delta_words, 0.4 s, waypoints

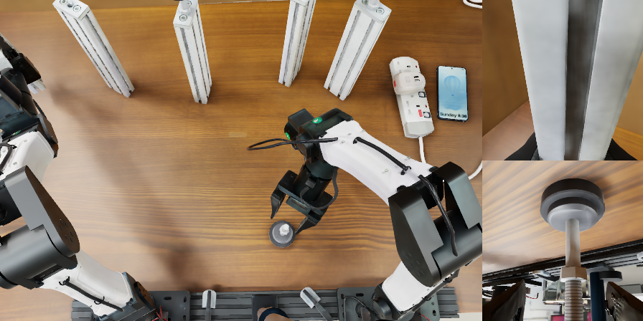R 79 822 137, -36 76 -54, 83 1 -55, 53. L -488 673 455, -48 11 87, 87 0 48, 30. Camera 911, -2 95 31, 100 2 0

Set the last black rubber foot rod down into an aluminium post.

R left 9 down 18 near 24 tipnear 1 cw 1 close 1 L right 1 down 49 near 2 tipnear 4 tipright 2 close 16
